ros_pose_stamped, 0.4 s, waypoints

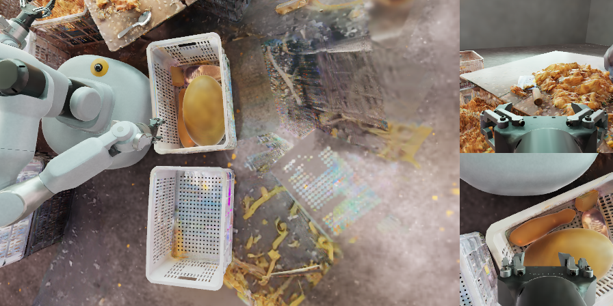R -25 -450 382, 18 3 -98, 98 -8 18, 61. L 416 201 438, 95 -15 -28, -15 -99 0, 102. Camera -41 -905 1438, -1 14 -99, 26 -96 -14
right_pose: {position: {x: -0.0249, y: -0.4496, z: 0.3823}, orientation: {x: 0.729, y: 0.678, z: 0.078, w: 0.050}}
right_gripper: {position: 0.0610}
left_pose: {position: {x: 0.4165, y: 0.2012, z: 0.4385}, orientation: {x: 0.797, y: -0.059, z: 0.599, w: 0.048}}
left_gripper: {position: 0.1018}

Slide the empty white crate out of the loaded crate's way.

right_pose: {position: {x: -0.1805, y: -0.4957, z: 0.3462}, orientation: {x: 0.618, y: 0.782, z: -0.051, w: 0.066}}
right_gripper: {position: 0.0612}
